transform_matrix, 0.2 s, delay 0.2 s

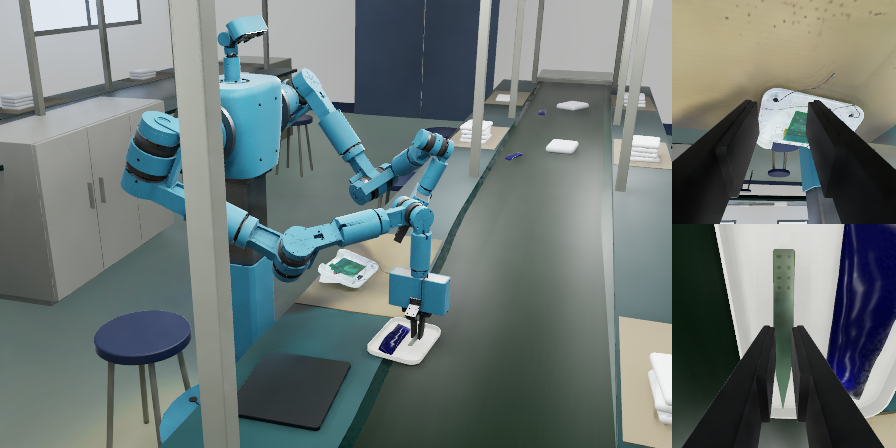R 567 -174 38, 0 0 -100, -99 13 0, 10. L 411 228 126, -41 -8 -91, 17 -99 0, 30. Camera 901 -1678 879, -32 88 -34, 94 34 0
right matrix: -0.127 -0.992 0.005 0.567 -0.992 0.127 0.000 -0.174 0.000 -0.005 -1.000 0.038; gripper: 0.010
left matrix: 0.895 0.172 -0.412 0.411 0.154 -0.985 -0.076 0.228 -0.419 0.004 -0.908 0.126; gripper: 0.030

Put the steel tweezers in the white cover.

right matrix: -0.119 -0.993 0.000 0.567 -0.993 0.119 -0.006 -0.174 0.006 -0.001 -1.000 0.022; gripper: 0.007
left matrix: 0.894 0.174 -0.412 0.411 0.156 -0.985 -0.076 0.228 -0.419 0.004 -0.908 0.126; gripper: 0.029
